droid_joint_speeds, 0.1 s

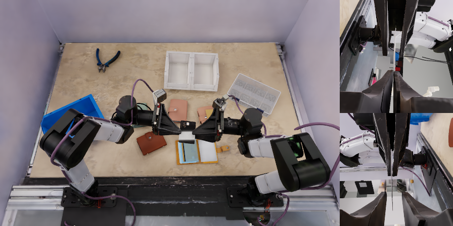R joints 13 83 15 67 -70 91, 187 -81 177, 11 99 -1, -3 -1 -100, 22. L joints -32 98 34 63 63 -89, 194 -19 180, -10 -99 -1, 3 -2 100, 0. Camera -162 10 959, 48 0 -88, 0 -100 0

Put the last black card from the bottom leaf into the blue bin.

[-0.25, -0.25, 0.01, -0.61, -0.25, -0.32, 0.74, 0.09, -0.12, -0.03, -0.16, 0.07, 0.06, 1.00]
